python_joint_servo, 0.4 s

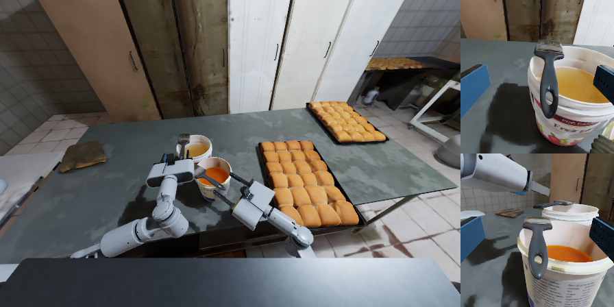R joints -104 97 74 -97 88 40 -99, 413 19 217, 59 81 4, 81 -59 1, 94. L joints -101 -89 160 -104 62 87 -75, 556 240 236, 95 17 -26, 19 -98 4, 94. Torso joints 283. Base. Camera 60 0 743, 71 0 -71, 0 -100 0
right.servo_j([-1.808, 1.696, 1.297, -1.697, 1.534, 0.691, -1.736])
right.gripper.move(0.094)
left.servo_j([-1.765, -1.556, 2.784, -1.809, 1.088, 1.525, -1.304])
left.gripper.move(0.094)
torso.move(0.283)
base.move(0.000, 0.000, 0.000)

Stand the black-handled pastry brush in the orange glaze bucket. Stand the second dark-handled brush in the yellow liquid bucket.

left.servo_j([-1.743, -1.539, 2.807, -1.809, 1.119, 1.494, -1.290])
base.move(0.000, 0.000, 0.001)
